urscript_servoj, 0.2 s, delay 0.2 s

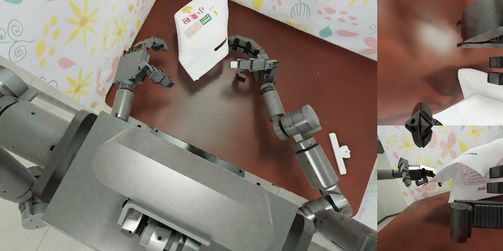R joints -83 96 -142 83 143 28 133, 454 30 125, -29 95 15, -56 -29 77, 123, tips -61 -29 152, -105 -173 145, -77 -188 143, -6 -90 63. L joints 114 105 -50 -96 104 55 -119, 322 228 112, 19 -71 -68, 67 60 -44, 123, tips -61 50 146, -93 189 127, -70 214 122, -11 105 33. Camera 64 3 932, 15 7 -99, 44 -90 0
servoj([-1.4407, 1.6777, -2.4709, 1.4403, 2.4897, 0.4955, 2.3131]) # right
rq_move(2) # right
set_thumb([-0.061, -0.029, 0.152]) # right
set_index([-0.105, -0.173, 0.145]) # right
set_middle([-0.077, -0.188, 0.143]) # right
set_ring([-0.006, -0.090, 0.063]) # right
servoj([1.9927, 1.8357, -0.8699, -1.6668, 1.8128, 0.9608, -2.0728]) # left
rq_move(11) # left
set_thumb([-0.061, 0.050, 0.146]) # left
set_index([-0.093, 0.189, 0.127]) # left
set_middle([-0.070, 0.214, 0.122]) # left
set_ring([-0.011, 0.105, 0.033]) # left

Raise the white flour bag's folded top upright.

servoj([-1.4842, 1.6551, -2.5078, 1.5424, 2.4843, 0.5407, 2.2918]) # right
set_ring([-0.006, -0.090, 0.064]) # right
rq_move(10) # left
set_middle([-0.070, 0.213, 0.122]) # left
set_ring([-0.011, 0.105, 0.032]) # left
